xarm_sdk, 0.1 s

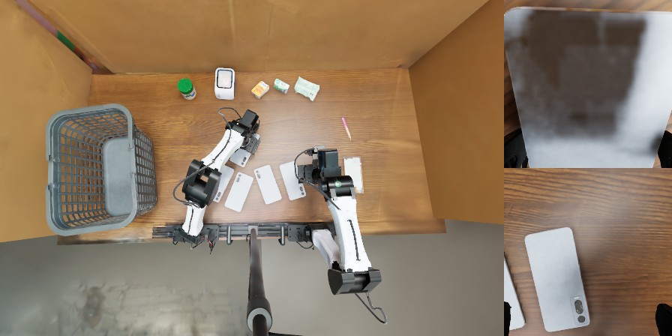R 259 -228 173, 32 3 -95, 9 -100 0, 94. L 397 34 26, 5 -7 -100, -45 -89 4, 82. Camera 141 1 1019, 15 0 -99, 0 -100 0
right.set_servo_cartesian([259.1, -228.0, 172.7, 179.9, -18.9, 5.1])
right.set_gripper_position(838)
left.set_servo_cartesian([396.7, 34.2, 25.9, 177.8, -4.5, -26.7])
left.set_gripper_position(730)

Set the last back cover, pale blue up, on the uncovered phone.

right.set_servo_cartesian([259.2, -228.0, 172.7, 179.9, -18.9, 5.1])
right.set_gripper_position(850)
left.set_servo_cartesian([396.7, 28.7, 23.7, 176.3, -4.7, -27.1])
left.set_gripper_position(714)
